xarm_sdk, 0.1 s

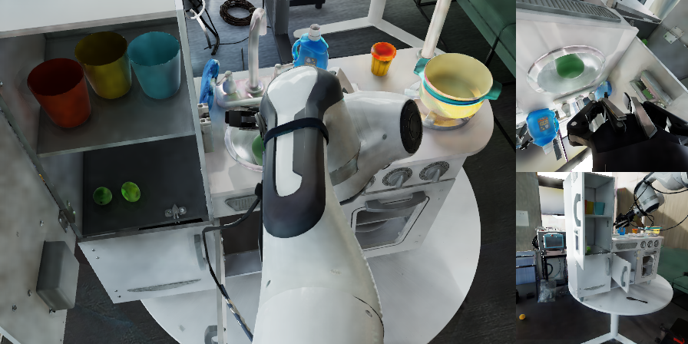R 711 -232 539, 77 36 -53, -7 87 49, 40. Camera 151 -1 1200, 54 -25 -81, -44 -90 -1
arm.set_servo_cartesian([711.4, -232.0, 538.9, 137.3, 43.9, 152.1])
arm.set_gripper_position(378)

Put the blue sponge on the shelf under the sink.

arm.set_servo_cartesian([753.1, -227.9, 533.7, 136.2, 40.9, 152.3])
arm.set_gripper_position(377)
